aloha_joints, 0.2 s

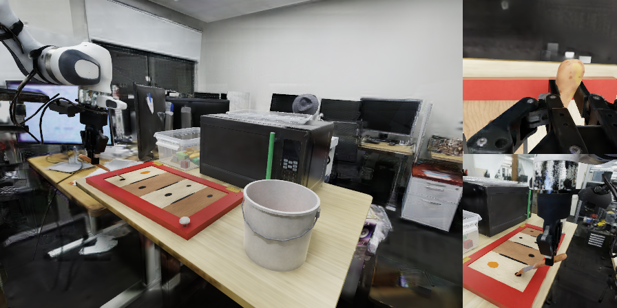R joints -2 -4 25 -139 7 131 21, 408 189 116, -13 1 -99, 3 100 1, 23. Camera 74 -554 354, 81 52 -27, 55 -83 5
[-0.039, -0.062, 0.445, -2.433, 0.131, 2.290, 0.362, 0.26]

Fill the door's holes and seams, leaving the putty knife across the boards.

[-0.039, -0.019, 0.448, -2.410, 0.095, 2.303, 0.385, 0.00]
